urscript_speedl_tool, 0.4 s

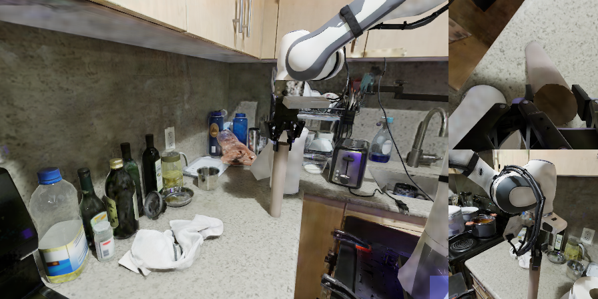R 201 223 699, 0 100 0, -96 0 -30, 47. Camera 486, 1 32 95, 100 -2 0

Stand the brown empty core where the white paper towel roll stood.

speedl(in_tool([-0.004, 0.004, -0.005, -0.01, -0.01, 0.00]), a=5)
rq_move(3)
